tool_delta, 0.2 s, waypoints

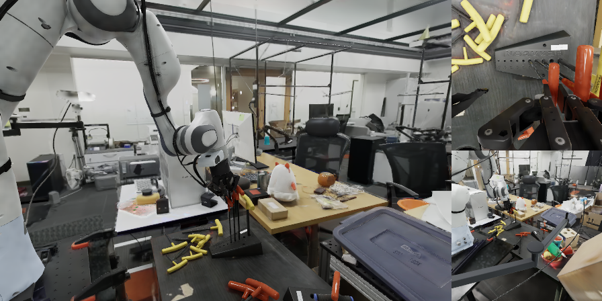R -1 351 785, 20 98 8, 92 -21 33, 13. Camera 570, 0 20 98, 100 2 0

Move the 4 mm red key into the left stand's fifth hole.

R502501507499501500487
